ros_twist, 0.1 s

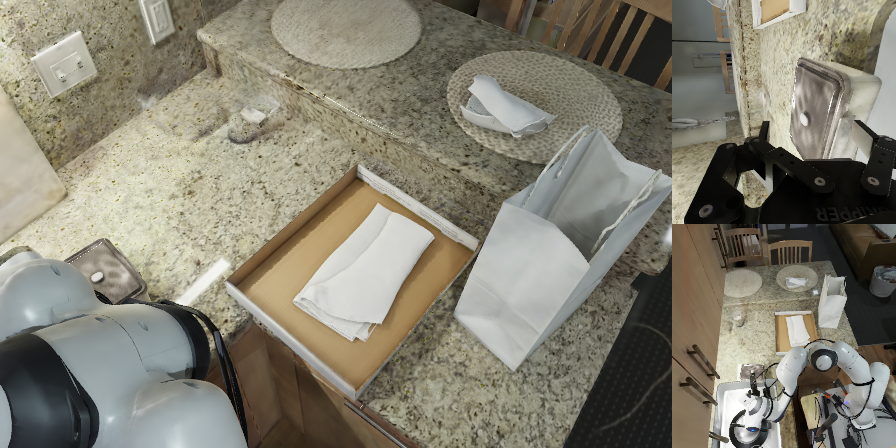R 290 597 -19, 93 -13 -34, -34 5 -94, 89. Camera 108 -24 804, 53 29 -80, 49 -87 0

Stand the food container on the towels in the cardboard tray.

twist: {linear: {x: 0.019, y: 0.027, z: -0.119}, angular: {x: 0.01, y: -0.01, z: -0.08}}
gripper: {position: 0.090}
